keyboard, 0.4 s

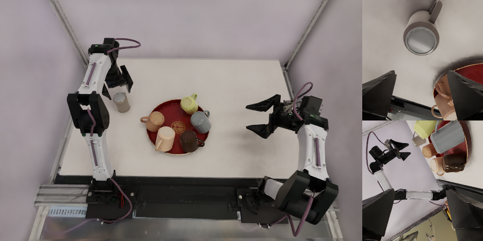R 262 707 428, -70 45 56, 17 87 -47, 86. L -285 795 610, -13 98 15, 87 4 49, 85. Camera 939, 0 86 50, 100 0 0

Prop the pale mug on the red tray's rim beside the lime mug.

L> a9 f8 w2 l1
